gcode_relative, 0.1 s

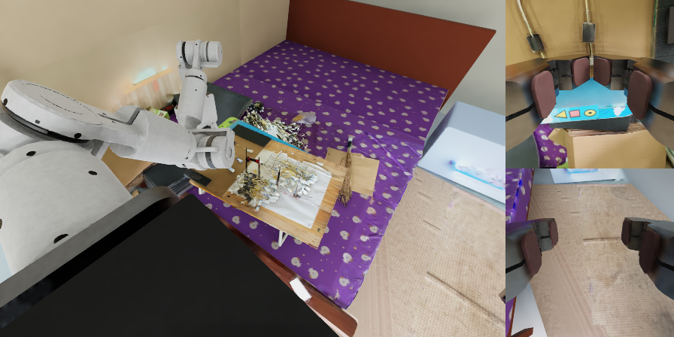R 717 -437 -7, 73 -3 -68, -4 -100 0, 101. L 427 708 15, 0 -6 -100, -100 -3 1, 13. Base. Head 45 50. Camera 44 47 798, 46 45 -76, 70 -71 0

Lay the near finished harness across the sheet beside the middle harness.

T2 G91 G1 X0.3 Y-0.3 Z-0.6 A0.0 B-0.2 C0.0 S12.7
